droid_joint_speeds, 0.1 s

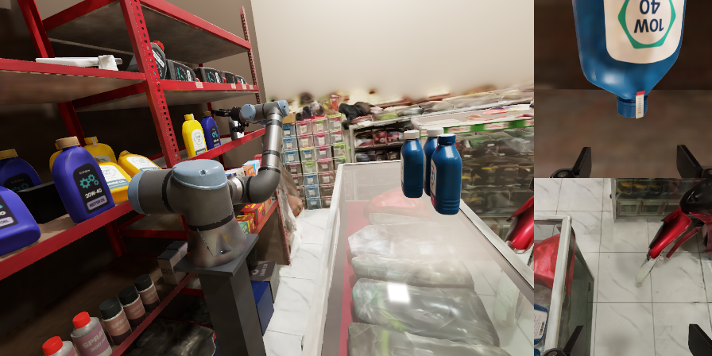R joints -72 -54 -113 -76 81 15, 381 -453 255, 47 -2 -88, 1 -100 2, 88. L joints 89 20 -69 -27 15 76, 778 769 203, 8 96 25, -100 8 1, 75. Camera -464 40 178, 89 36 -27, 32 -93 -16

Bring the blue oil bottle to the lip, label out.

[0.00, 0.00, 0.00, 0.00, 0.00, 0.00, 0.00, 0.01, -0.01, 0.02, 0.04, 0.00, -0.04, 0.14]
